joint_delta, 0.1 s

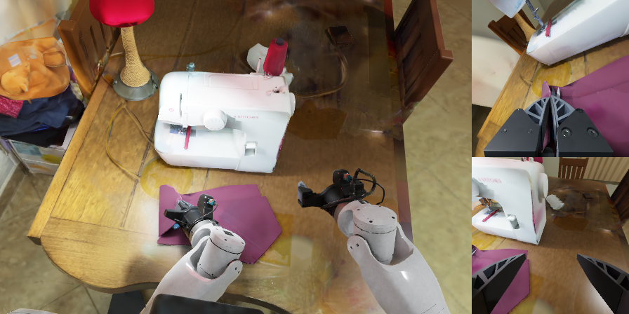R joints 101 27 -110 -120 76 44 -22, 489 -217 195, 74 27 -62, 34 -94 0, 89. L joints 92 -95 -55 -100 -18 58 73, 429 125 62, 65 50 -57, 18 -83 -52, 8. Camera 3 2 1039, 53 0 -85, 15 -98 10

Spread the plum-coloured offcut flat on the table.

R500500500500500500500501 L500500500500499500500492
